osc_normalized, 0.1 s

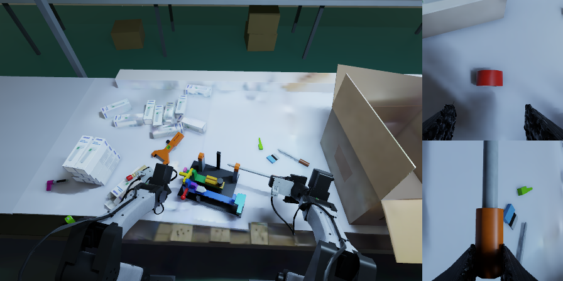R 360 -260 117, 73 30 -61, 68 -20 71, 20. L 322 246 63, 44 36 -82, 63 -78 0, 56. Camera -53 -8 872, 62 3 -78, 4 -100 -1

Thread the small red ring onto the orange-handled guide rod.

[0.000, 0.000, 0.000, 0.000, 0.000, 0.000, 1.00, 0.003, 0.003, -0.010, 0.000, 0.000, 0.000, -0.21]
